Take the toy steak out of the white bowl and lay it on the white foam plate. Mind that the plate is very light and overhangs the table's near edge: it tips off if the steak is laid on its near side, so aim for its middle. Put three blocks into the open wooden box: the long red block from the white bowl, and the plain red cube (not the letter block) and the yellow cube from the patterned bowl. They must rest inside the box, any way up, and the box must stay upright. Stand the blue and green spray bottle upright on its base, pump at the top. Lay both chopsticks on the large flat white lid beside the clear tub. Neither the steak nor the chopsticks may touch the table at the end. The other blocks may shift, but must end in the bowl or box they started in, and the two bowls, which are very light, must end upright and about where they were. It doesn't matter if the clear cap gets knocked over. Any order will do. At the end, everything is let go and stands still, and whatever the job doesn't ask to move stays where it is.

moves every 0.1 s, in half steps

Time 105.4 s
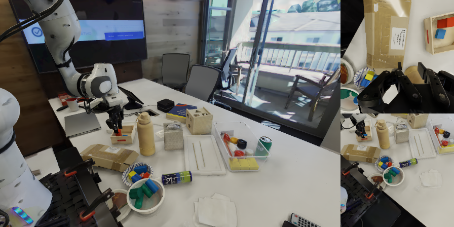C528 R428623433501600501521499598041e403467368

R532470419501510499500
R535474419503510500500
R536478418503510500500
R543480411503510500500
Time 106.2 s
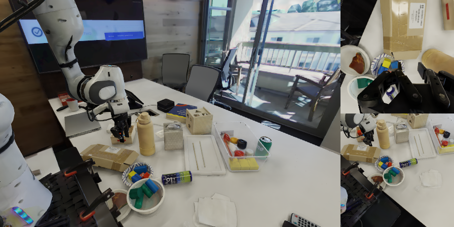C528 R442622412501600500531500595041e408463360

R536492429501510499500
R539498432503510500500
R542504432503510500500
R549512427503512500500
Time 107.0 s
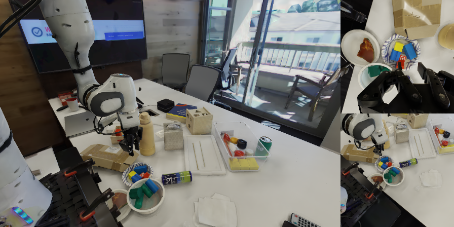C528 R457627394501600500542500591041e417465358

R538544459500508500500
R534546471500506500500
R528544486
R524542493
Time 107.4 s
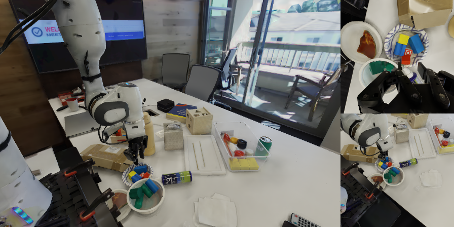C528 R462634388500600499545501589041e424469360

R520538497
R518532498
R516526498
R514520500503502500500
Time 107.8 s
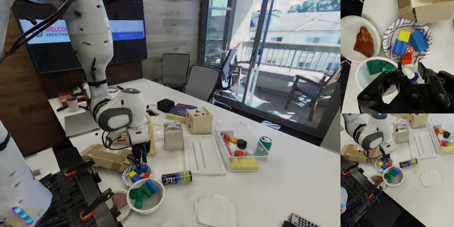C528 R465639387500600499545501589041e429473362

R511518500
R511516500
R510516498
R507512501
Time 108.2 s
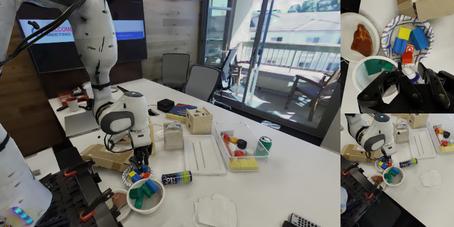C528 R467642386500600499546501589041e432475362

R504506501
R501502504
R500498503
R499498504
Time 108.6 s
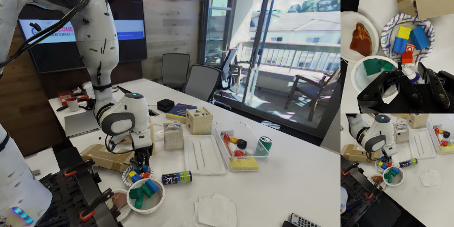C528 R467642386500600499546501589041e433476362

R500498503
R499498501
hold
hold
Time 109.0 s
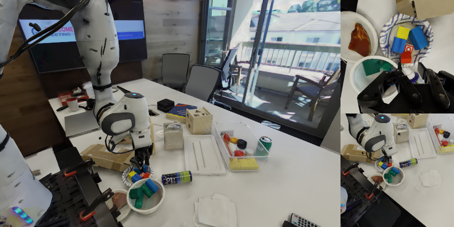C528 R467642387500600500546500589041e433476362

R497498497
R497498497
R497498497
R497498497
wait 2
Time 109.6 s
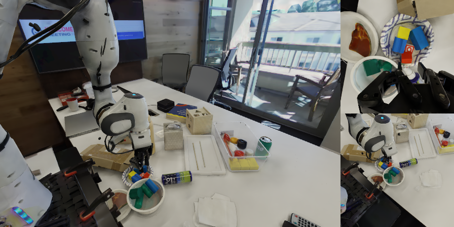C528 R467642386500600500546500589041e433477363

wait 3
R496516504494500489500
R492534509488500477500
R493548507489500480500
R493558507491502486500
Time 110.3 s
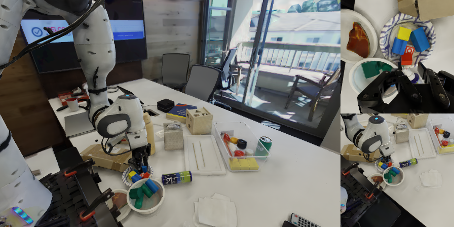C528 R465645388507600497544499590041e430479369

R503548500494504492500
R521544493496506496500
R527538493496506496500
R525534497499506496500
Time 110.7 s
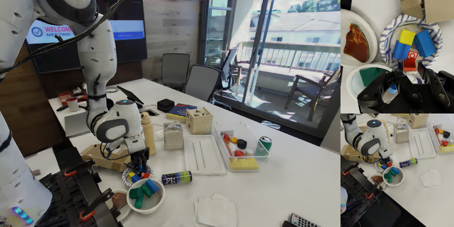C528 R464650387508600496544500590041e430484374

R521530501
R517530500
R513530501
R511530503
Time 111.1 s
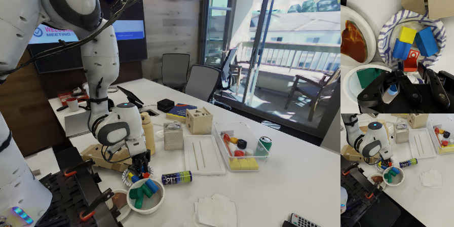C528 R466653386509599496544500590041e432487376

R511530503
R510524504
R507520504
R506514506
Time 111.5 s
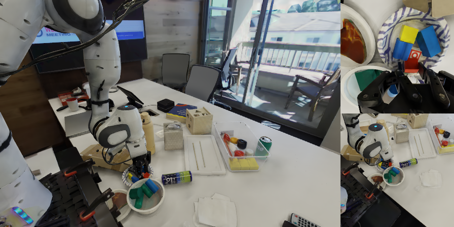C528 R466655386510599495544500590041e433489377

R506512506
R507510507500504500460
R507510507500504500460
R506510506500504500463
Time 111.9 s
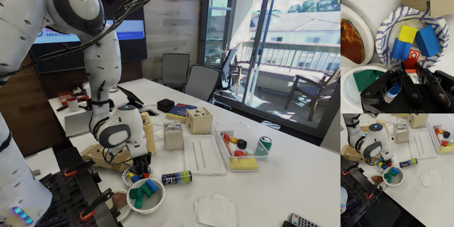C528 R467655387510599496545500589024e433490377

R503508503500502500472
R500506500499502501481
R499504499499500501481
R499502499499500501481
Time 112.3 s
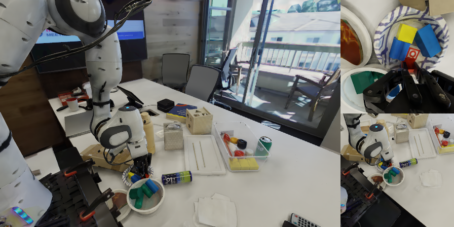C528 R467657387510599495546500589019e434491377

hold
hold
hold
hold
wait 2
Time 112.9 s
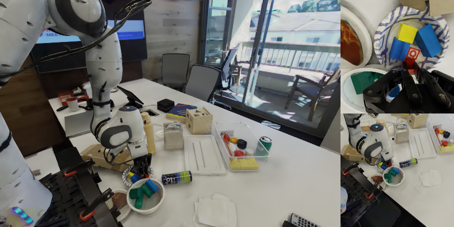C528 R467657387509599495546500589019e434490377

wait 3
R496486496
R493474493
R491454492
R490436490
R483412497500492500490
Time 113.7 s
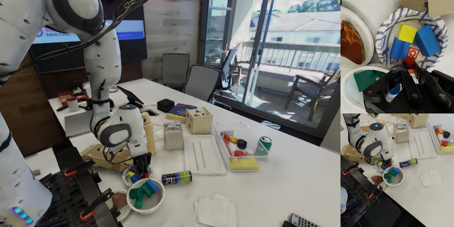C528 R466655387509599495546500589019e433489377

R475396503499486499490
R455398520500472500490
R438406534500460500490
R442430530500464500490
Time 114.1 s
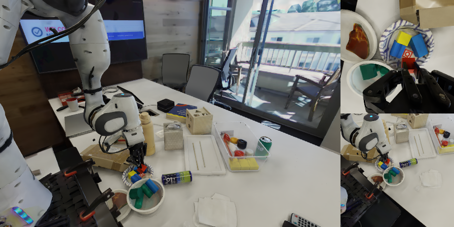C528 R461643391509600496536501593019e423478373

R442442536499460501490
R445450541499454501490
R459458533499462501490
R459460541500458500490
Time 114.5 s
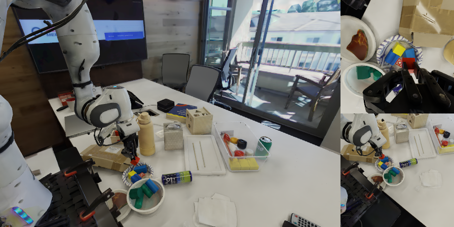C528 R453638398508600497518502598019e415474372

R457460550499454499490
R465466541499462499490
R462466553499460501490
R461468563499454501490
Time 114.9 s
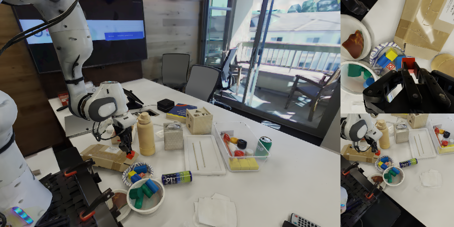C528 R447635405508600497499503600019e410472372

R474472553500462500490
R471474561500458500490
R465476570500454500490
R471478558500462500490
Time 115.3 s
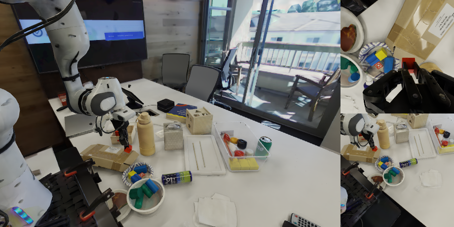C528 R442633414508600498479503598019e407471373

R467478568499460501490
R462480572499454501490
R469482562499460501490
R469484568500458500490
